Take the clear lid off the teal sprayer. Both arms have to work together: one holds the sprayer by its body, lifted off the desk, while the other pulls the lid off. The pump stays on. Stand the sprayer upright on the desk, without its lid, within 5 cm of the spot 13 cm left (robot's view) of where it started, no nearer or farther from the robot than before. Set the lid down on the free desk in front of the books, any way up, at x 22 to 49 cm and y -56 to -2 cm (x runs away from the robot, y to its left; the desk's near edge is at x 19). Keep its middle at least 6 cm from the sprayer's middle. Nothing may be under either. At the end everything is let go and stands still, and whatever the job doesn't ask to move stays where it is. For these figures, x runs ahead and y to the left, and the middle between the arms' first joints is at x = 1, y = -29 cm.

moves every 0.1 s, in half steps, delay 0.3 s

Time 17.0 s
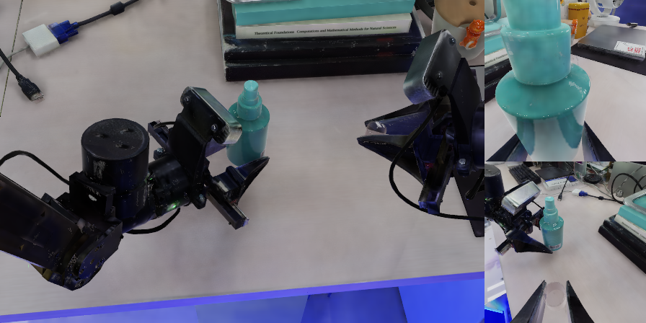C556 R532619337419545537543504590020 L503638348575527560562499422046

R500544504 L470512492496504504490
R498540504506498500490 L479518491496504504490
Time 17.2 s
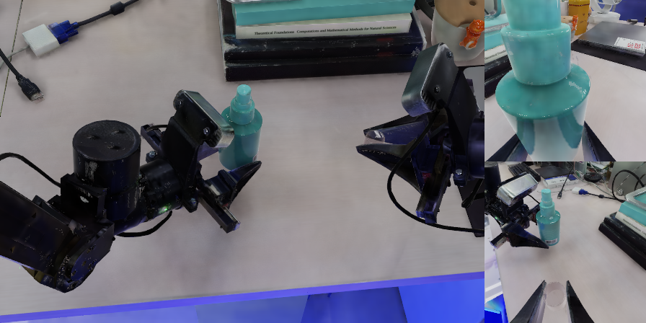C556 R533626336418545537543504590020 L500639347575529559562499421046

R498556504 L477526488496504506490
R500572500 L471532490496504506490
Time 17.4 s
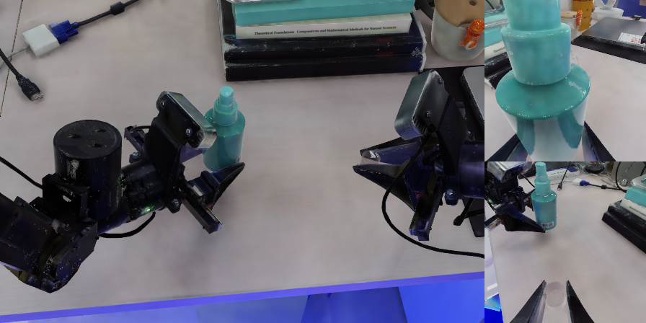C556 R533631336419545537543504590020 L496640347574531559562499422046

R500544504 L480526493498504504490
R498534506506498502490 L493528491
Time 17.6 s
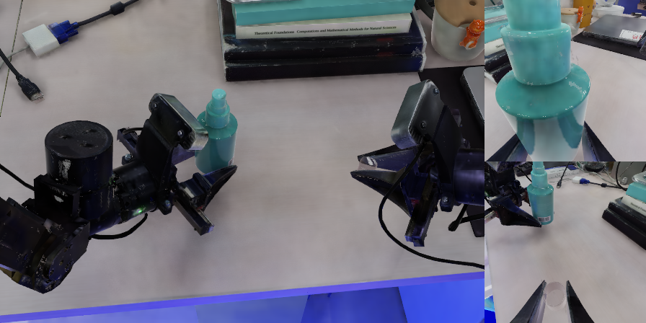C556 R533637336419545536543504590020 L493642347574533558562499422046

R498540504 L501532492
R498540500 L500534494
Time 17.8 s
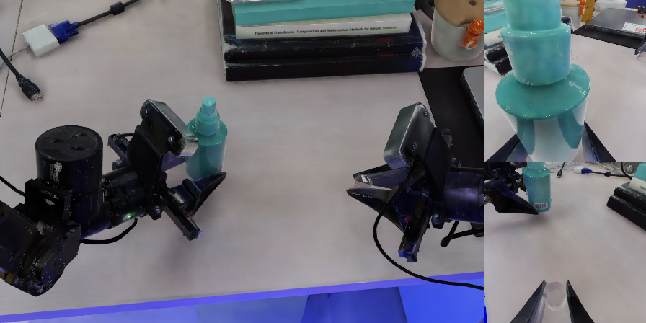C556 R533642336419546536543504590020 L491644347573535558563499422046

R498526502 L502526496
R498514502 L504516496
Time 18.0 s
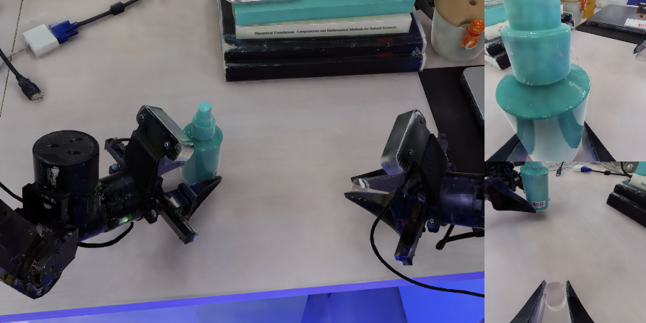C556 R533648336419545536543504590020 L490648346573535558562499422046

R500510500 L504512496
R500506500 L504508496
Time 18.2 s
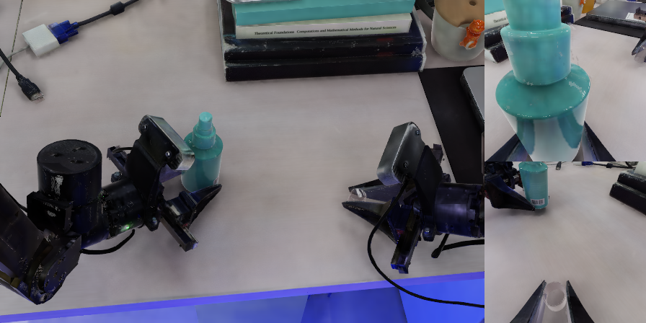C556 R533651336418545537543503590020 L490651346574535558562499422046

R498504498 L502506494
R498502498502500502528 L502502494500504500522
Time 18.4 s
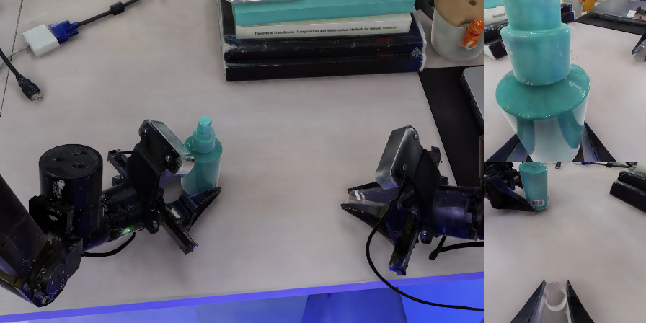C556 R533652337418544537543503590020 L490653347573535558562500422046

R498502498502500500528 L502502494500504500522
R500502498500500500521 L502502494498504500517
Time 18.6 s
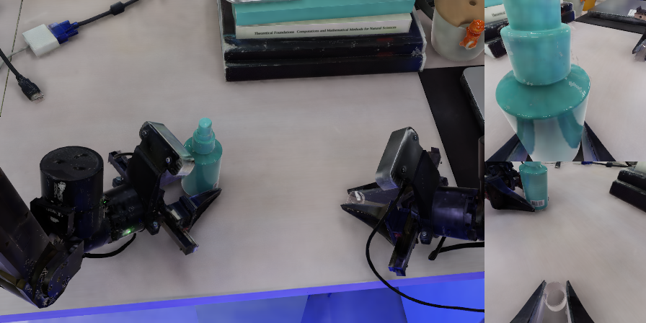C556 R533652337418544537543503590020 L490653347573535558562500422046

R500502500500500500505 L503506492
L500508494
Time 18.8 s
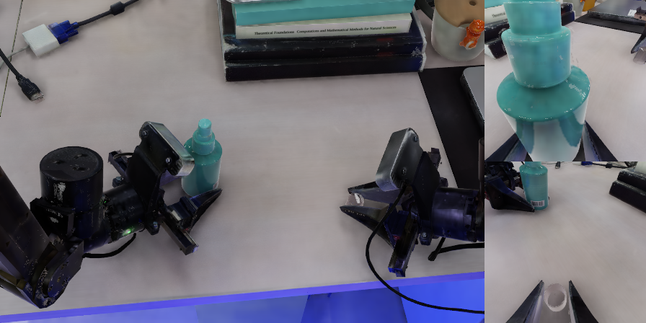C556 R533652337418544538543502590041 L490653347574534558562500421064

L500506496
L500504496
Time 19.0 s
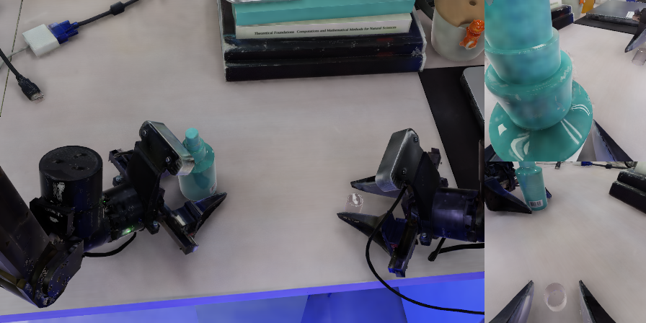C556 R533652337418544538543502590046 L490653347574534558561500421066

R517490493500500500540 L483492485498500500522
R531480486500500500540 L464480471500500500522
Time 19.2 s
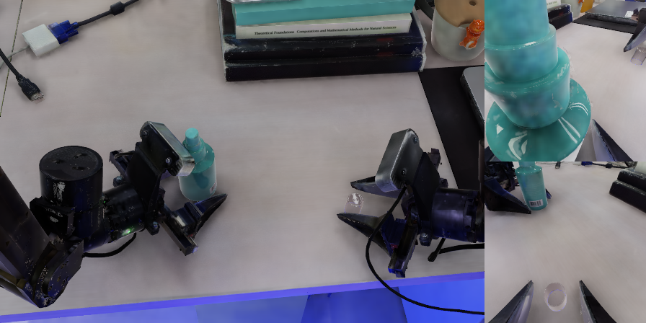C556 R533652337418544538543502590046 L490653346575534557561500421066

R540460479498498500528 L450454463502500500512
R540446473498496500510 L443438458
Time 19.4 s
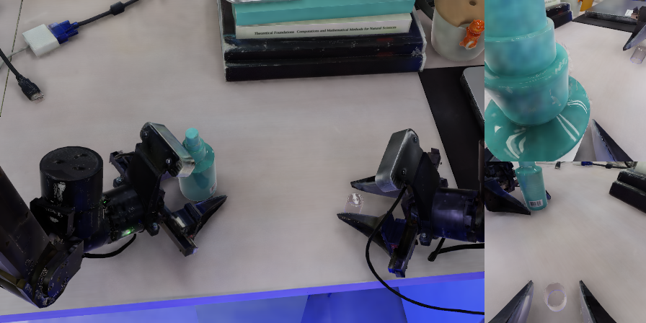C556 R533652337418544538543502590053 L490653345575535557561499421071

R532436472 L453422461
R524432476496496502500 L462416465
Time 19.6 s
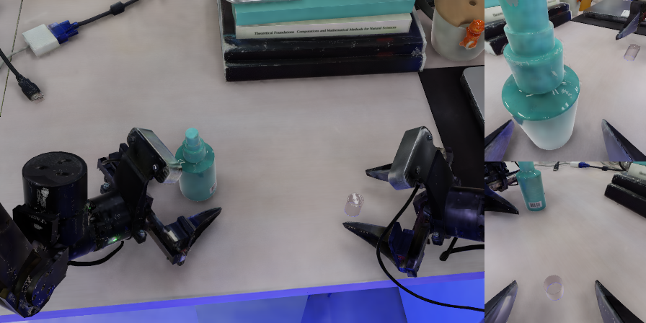C556 R538648336419543539544501590085 L484649341574535557561499421087

R511460483494496502500 L479452479
R503490488494496502500 L493496487492502501500
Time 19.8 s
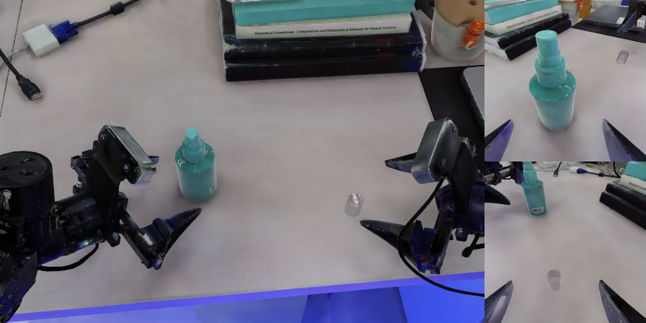C556 R542641334419543539544500590087 L478640338574533558562500421087

R499502492 L498510496494500502500
R498498496
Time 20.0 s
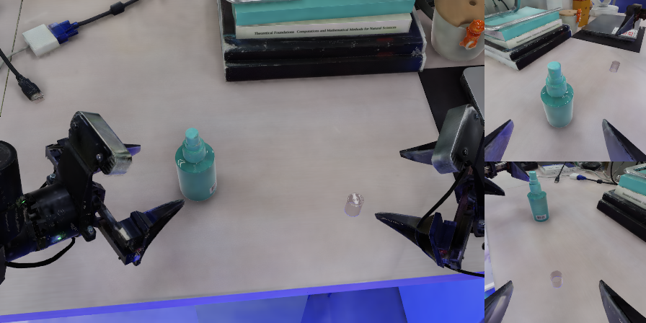C556 R543636333418543539543500590087 L477634336575533558561501421087

R498498498
R498498498
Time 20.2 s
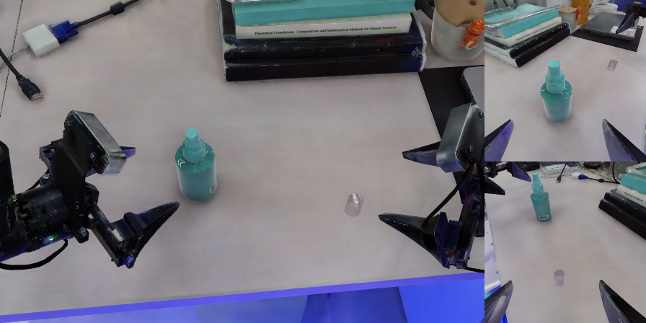C556 R543636332418544538543502590087 L476634335574535557561499421087

hold
hold
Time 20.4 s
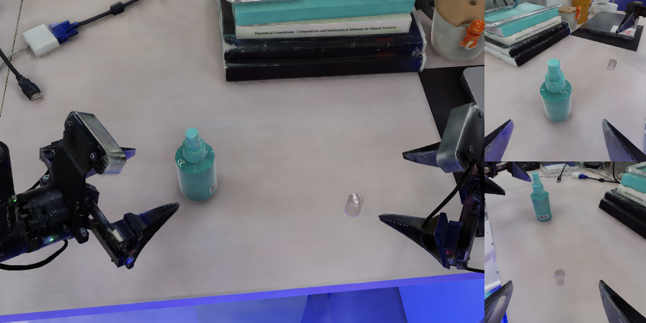C556 R543636332418544537542502590087 L476634335574535557561499421087

hold
hold
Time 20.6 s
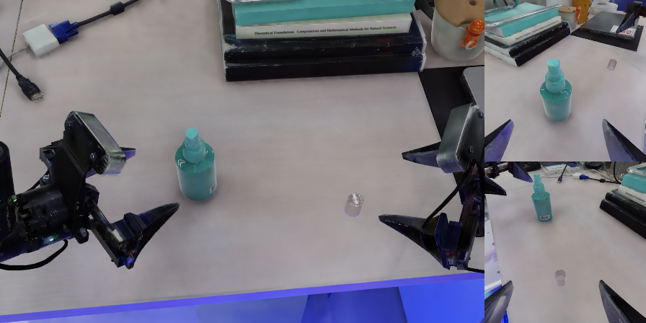C556 R543636332418543537542502591087 L476634335574535557561499421087

hold
hold
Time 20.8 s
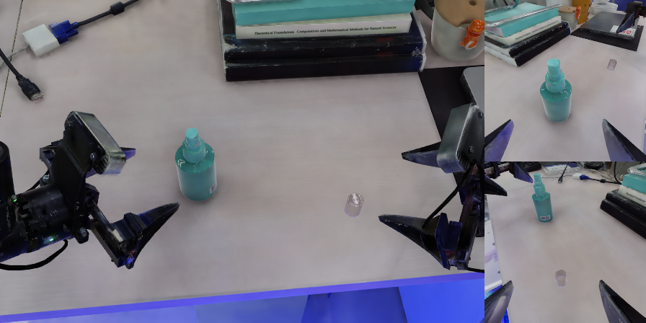C556 R543636332418543537542502591087 L476634335574535557561499421087

hold
hold
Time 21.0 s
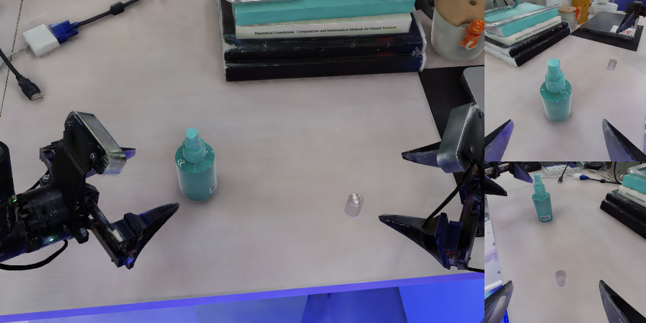C556 R543636332418543537542502591087 L476634335574535557561499421087

hold
hold
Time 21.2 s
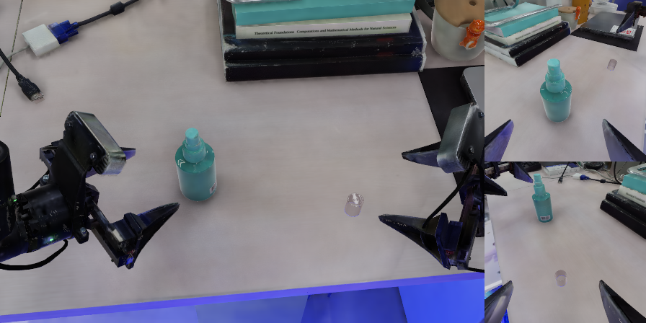C556 R543636332418543537542502591087 L476634335574535557561499421087

hold
hold
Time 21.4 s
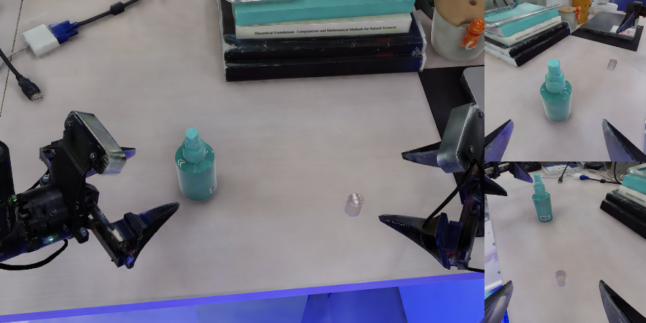C556 R543636332418543537542502591087 L476634335574535557561499421087

hold
hold
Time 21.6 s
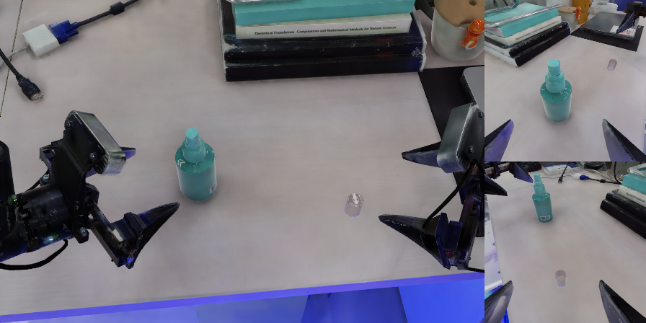C556 R543636332418543537542502591087 L476634335574535557561499421087

done
